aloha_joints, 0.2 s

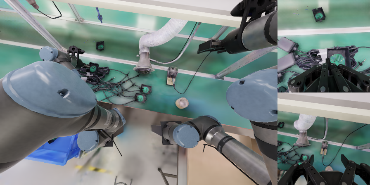R joints -72 -53 -111 -79 82 16, 370 -321 433, 48 0 -88, 0 -100 0, 88. L joints -52 -94 -129 -32 72 49, 509 387 114, 38 -9 -92, -23 -97 0, 3. Camera 72 2 769, 31 -2 -95, -3 -100 2
[-0.901, -1.637, -2.252, -0.561, 1.258, 0.856, 0.04, -1.260, -0.924, -1.941, -1.371, 1.429, 0.274, 1.00]

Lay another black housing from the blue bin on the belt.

[-1.131, -1.850, -2.035, -0.494, 1.324, 0.614, 0.00, -1.260, -0.924, -1.941, -1.371, 1.429, 0.274, 1.00]
